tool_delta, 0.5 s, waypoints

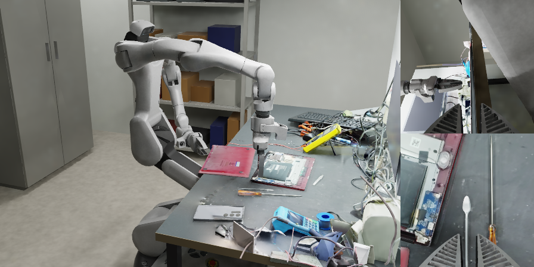R 241 731 1545, 0 100 0, -8 0 -100, 19. L 24 805 1958, 35 -4 -93, 7 100 -2, 23. Base. Camera 810, 0 34 94, 100 0 0

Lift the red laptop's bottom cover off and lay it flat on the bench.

R500500500500500499502 L504502495501501499501 B500500499
